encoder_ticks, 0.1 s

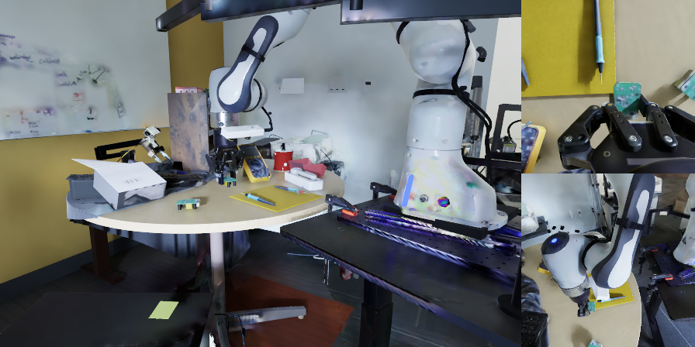R joints 16 32 5 -120 -8 151 24, 539 214 61, 0 -1 -100, -3 100 -1, 43. Camera -335 761 304, 77 -60 -21, -62 -79 -1
2231,2411,2110,686,1962,3764,2322,43

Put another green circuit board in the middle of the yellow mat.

2181,2344,2122,576,1970,3808,2258,2
